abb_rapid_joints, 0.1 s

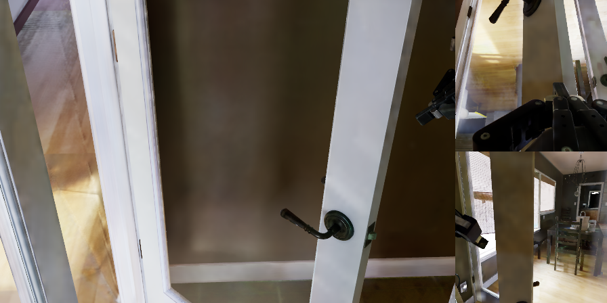R joints -9 -81 -56 -133 -23 97 -55, 96 -363 450, 68 13 -72, -17 98 1, 0. Camera 212 524 976, 21 -78 -59, -97 -26 0
MoveAbsJ [-9.1,-81.5,-56.4,-133.0,-22.6,97.2,-54.6], vmax, fine, tool0;
g_MoveTo 0.0;

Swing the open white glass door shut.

MoveAbsJ [-8.8,-80.9,-56.7,-132.3,-22.4,97.5,-55.4], vmax, fine, tool0;
